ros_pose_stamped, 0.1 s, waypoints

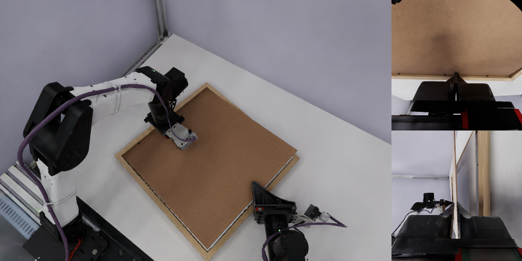R 379 -48 68, 83 52 -20, -9 -21 -97, 10. L 391 304 24, -2 -10 -99, -99 17 0, 0. Camera 137 -6 756, 37 26 -89, 57 -82 0
right_pose: {position: {x: 0.3786, y: -0.0481, z: 0.0679}, orientation: {x: -0.700, y: 0.329, z: -0.342, w: 0.534}}
right_gripper: {position: 0.0101}
left_pose: {position: {x: 0.3913, y: 0.3036, z: 0.0243}, orientation: {x: 0.642, y: -0.765, z: 0.034, w: 0.039}}
left_gripper: {position: 0.0000}

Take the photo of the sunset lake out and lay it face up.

right_pose: {position: {x: 0.3807, y: -0.0463, z: 0.0749}, orientation: {x: -0.693, y: 0.323, z: -0.346, w: 0.544}}
right_gripper: {position: 0.0095}
left_pose: {position: {x: 0.3756, y: 0.3068, z: -0.0017}, orientation: {x: 0.644, y: -0.762, z: 0.012, w: 0.068}}
